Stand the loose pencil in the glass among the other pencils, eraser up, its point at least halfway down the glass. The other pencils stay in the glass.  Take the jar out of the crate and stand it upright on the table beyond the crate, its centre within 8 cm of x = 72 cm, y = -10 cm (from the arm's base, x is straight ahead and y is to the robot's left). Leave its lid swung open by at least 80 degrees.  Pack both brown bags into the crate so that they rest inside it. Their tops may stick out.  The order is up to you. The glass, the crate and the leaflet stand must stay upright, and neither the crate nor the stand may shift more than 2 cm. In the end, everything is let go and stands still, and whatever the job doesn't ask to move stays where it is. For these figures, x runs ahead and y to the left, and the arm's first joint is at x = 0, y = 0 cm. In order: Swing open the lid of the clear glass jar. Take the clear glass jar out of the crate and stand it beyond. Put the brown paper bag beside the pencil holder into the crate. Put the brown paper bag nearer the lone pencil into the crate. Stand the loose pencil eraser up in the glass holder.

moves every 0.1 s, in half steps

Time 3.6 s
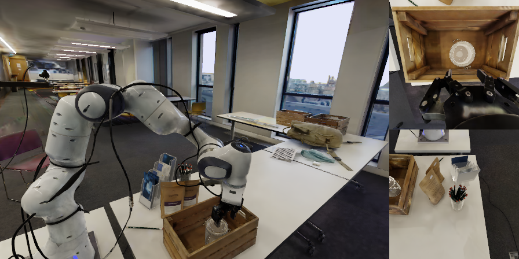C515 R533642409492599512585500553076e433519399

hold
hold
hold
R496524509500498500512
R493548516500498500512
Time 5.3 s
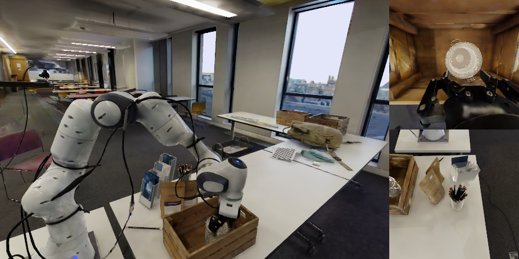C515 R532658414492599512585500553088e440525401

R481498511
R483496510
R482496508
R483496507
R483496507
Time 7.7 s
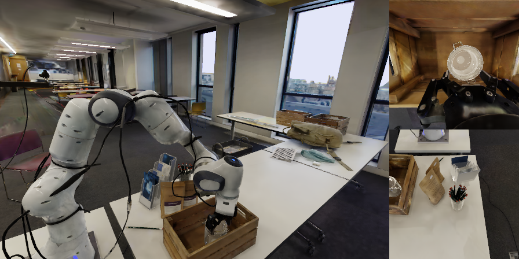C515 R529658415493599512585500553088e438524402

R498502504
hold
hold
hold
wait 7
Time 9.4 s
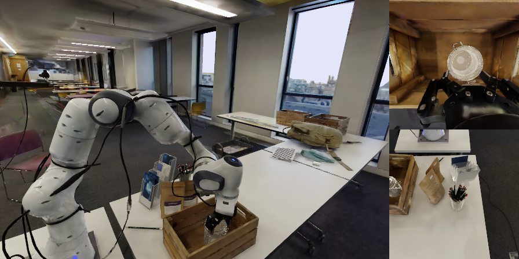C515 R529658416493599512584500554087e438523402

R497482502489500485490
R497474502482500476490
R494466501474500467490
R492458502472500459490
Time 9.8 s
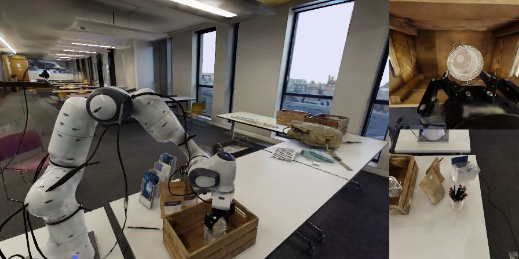C515 R529656416501600504584497554087e434521404

R490456503472500456490
R487454505471500454490
R485454506474500455490
R482456508474500455490
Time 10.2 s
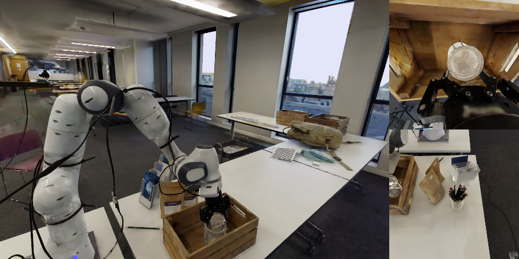C515 R528651417521597487583489555087e426517407

R481460511478498457490
R479464512480498461490
R479468512482498464490
R482472513485498467490
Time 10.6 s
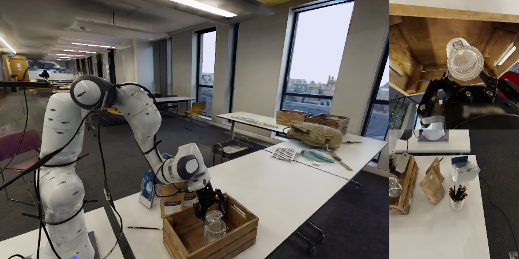C515 R526647418539588474580482558087e420514410

R487478510491498477490
R493484508497498488490
R497486506500498493490
R499488505
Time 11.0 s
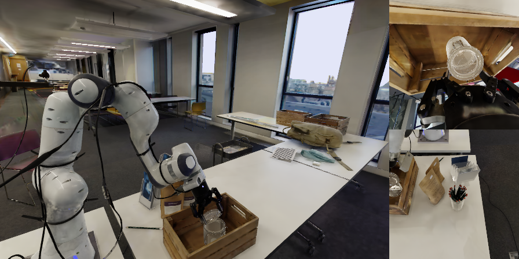C515 R525646418545585471578478558087e418514411

R500488507
R500488507
R500490507
R500490507
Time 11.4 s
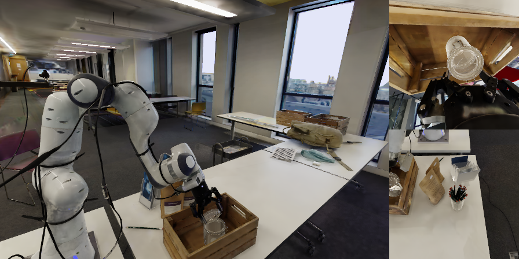C515 R524646419546584471578478559087e418514411

R501490506
R502492503
R503492501
R503494501
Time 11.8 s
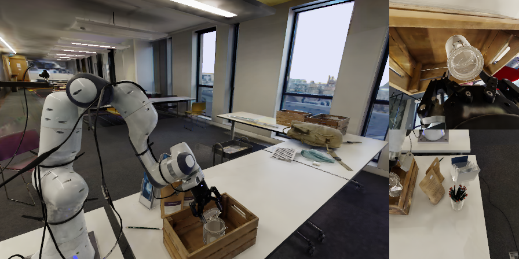C515 R524645419546584472578477559087e417513410

R502494499
R502496499
hold
hold
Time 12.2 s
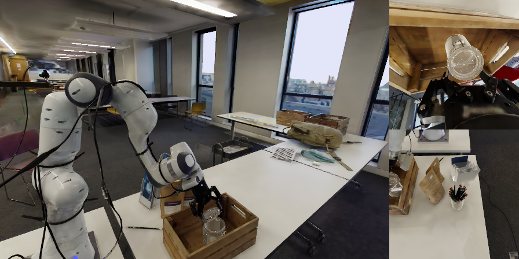C515 R524645419546584472577476559087e417513409

R502502499505500509490
R500504500512500516490
R500506500517500525490
R498508504520498527490
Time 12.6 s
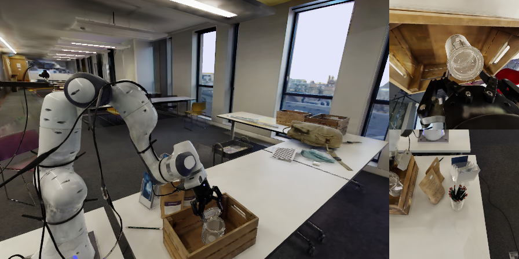C515 R525644419540588476580480557087e417513408

R498510504519498526490
R496510505517498522490
R496510505512498516490
R496510505506498510490
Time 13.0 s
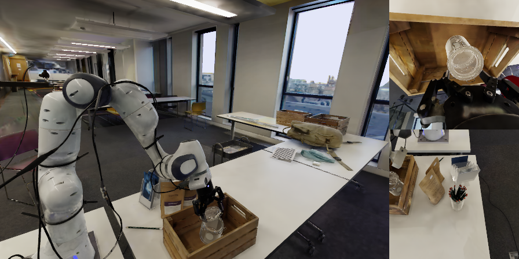C515 R524645419532593484581482556087e418513406

R498508504498500501490
R498506504492500493490
R499506503487502485490
R500504500484502479490
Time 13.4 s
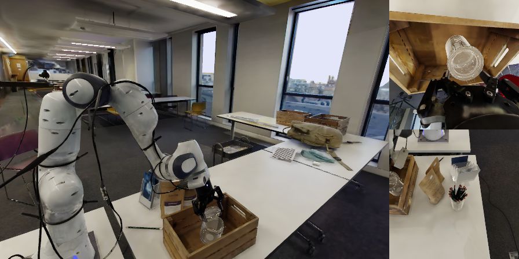C515 R524644419536591479579481558087e417513407

R502504499484502477490
R503504501487502477490
R504506500491502484490
R505506501495502491490
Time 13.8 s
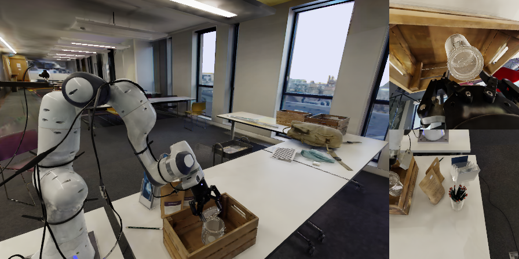C515 R524644419545585474577477560087e416512408

R509508499
R509508499
R509508499
R509508499
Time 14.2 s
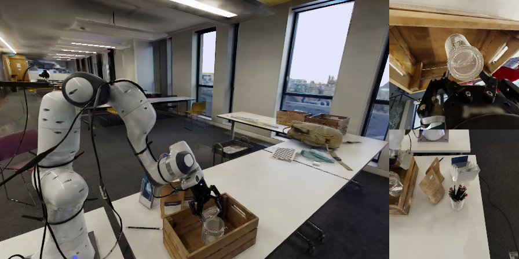C515 R523644419546585474577477559087e416512408

R509508499
R509508499
R509506499
R508506498
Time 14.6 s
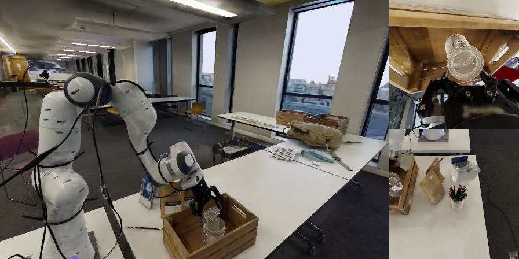C515 R524644419546584473577477559087e417513409

R505504497
hold
hold
hold
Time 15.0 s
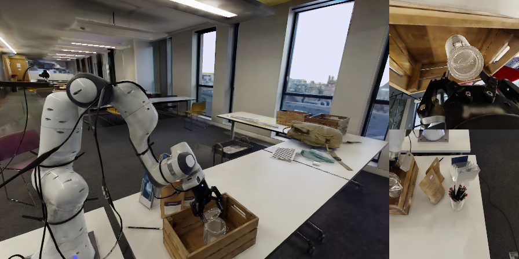C515 R525645419546584472577477559087e417513410

hold
hold
R498498501502500499514
hold
R502482499502498503500
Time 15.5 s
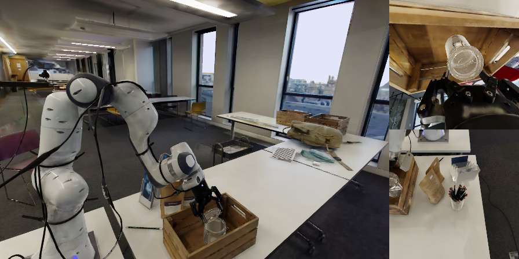C515 R525645419547584472577477559087e417513410

R504466500501494506500
R507454500502480515500
R508444502502470524500
R506444503503460533500
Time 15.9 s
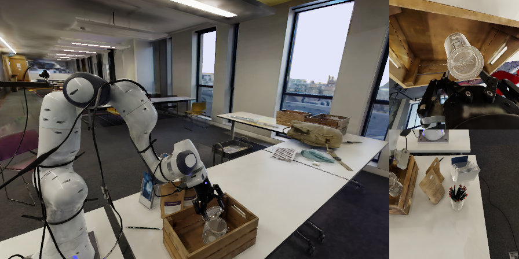C515 R527641419543587476573482566087e416512408

R501452506502462531500
R500456507501458534500
R494466510501462530500
R494470510502456536500
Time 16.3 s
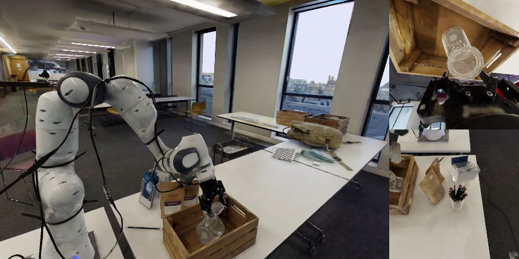C515 R529637418534593483562492578087e415512405

R493476511504462530500
R494474513506450538500
R495476515511438542500
R495478515515426549500
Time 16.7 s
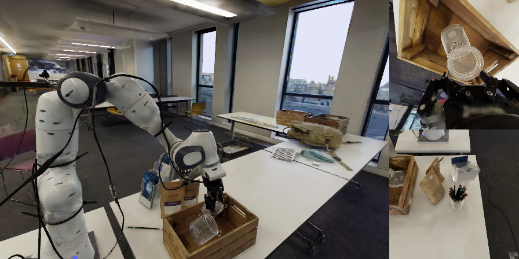C515 R528635418520598491542500591087e416512404

R498486517521418548500
R501494518525416548500
R503500521530414545500
R502504524536414542500
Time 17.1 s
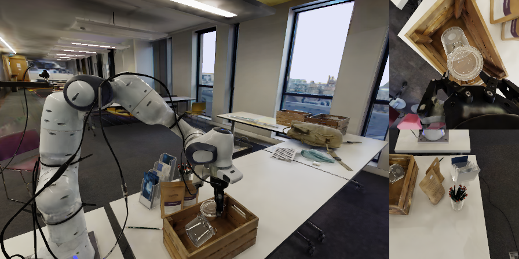C515 R527634417499600504503496600087e422514404

R504504528541416539500
R505504529547418538500
R506502534552420535500
R507500535557422532500
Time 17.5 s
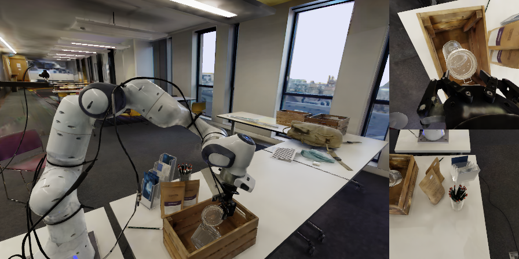C515 R526634417477596517466476591088e433520404

R505508536560426528500
R502518536559432526500
R497532539556442521500
R493538541552450518500
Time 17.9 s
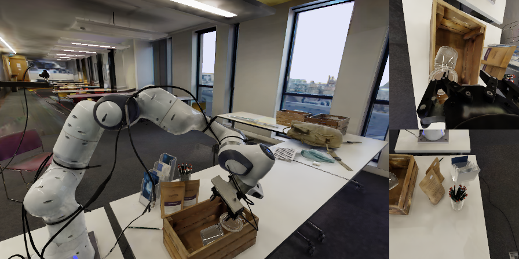C515 R526635417459587527444453568088e443528402

R490538543546460515500
R500500500500500500500
R500500500500500500500
R501502497497506499500
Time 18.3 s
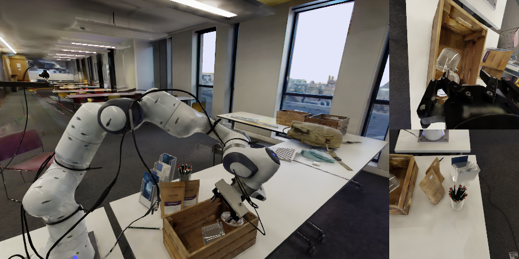C515 R527635416457586527441451564088e446530401

R496502505
R493502511
R493502516
R493502516
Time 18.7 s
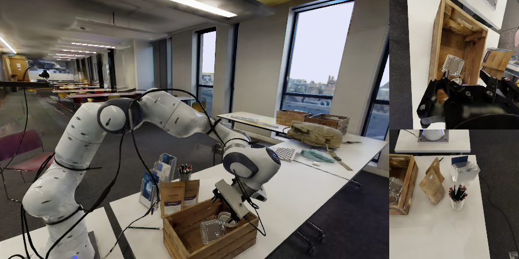C515 R527635415458586527442451565088e446530401

R493502516
R494502513
R494502510
R494502506
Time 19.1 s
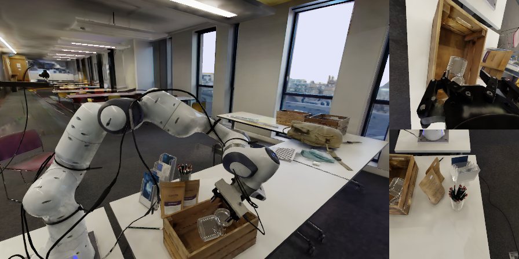C515 R526635417457586527441451564088e445530401

R496502505
R497500502
hold
hold
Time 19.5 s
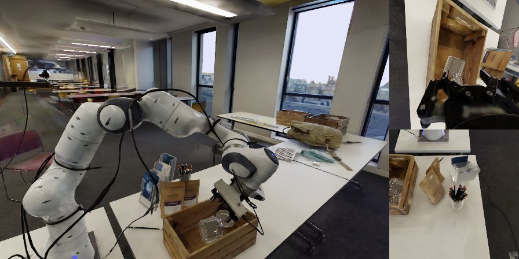C515 R526636417457586527442451564088e445530401

hold
hold
hold
hold
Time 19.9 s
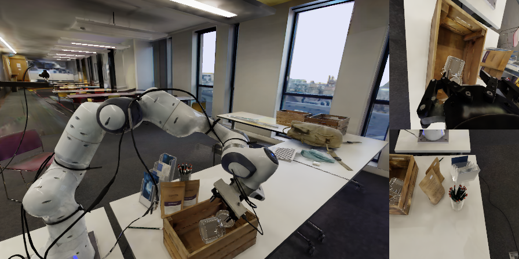C515 R526635417458586528442451564088e445529401

hold
hold
R508502507491524501460
R516504516484548500460
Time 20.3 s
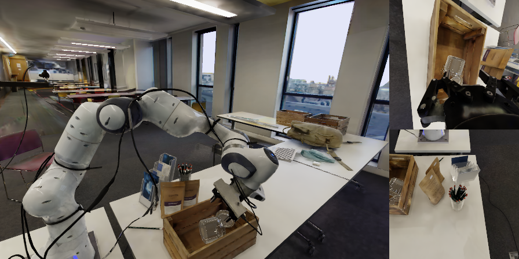C515 R527636417459587529446452569080e445529401

R520506523477566500460
R518504527475574501460
R513502527473578502460
R512502528473580502460
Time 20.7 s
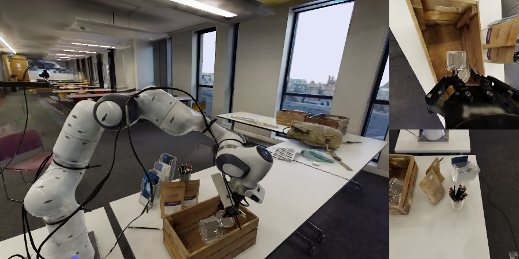C515 R531637421471590532476461589039e442527402

R511502526470582501460
R510502525470582501467
R510502525470582501478
R511502524473582502488
